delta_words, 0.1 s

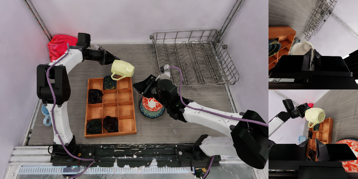R 6 666 402, -57 27 77, 61 77 18, 20. L -105 682 578, 87 44 23, 25 -79 56, 5. Camera 855, -1 87 50, 100 2 0

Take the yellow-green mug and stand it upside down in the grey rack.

R left 6 up 26 away 20 tipnear 2 cw 12 tipleft 12 open 1 L right 16 up 31 near 1 tipnear 9 ccw 2 tipright 9 close 5
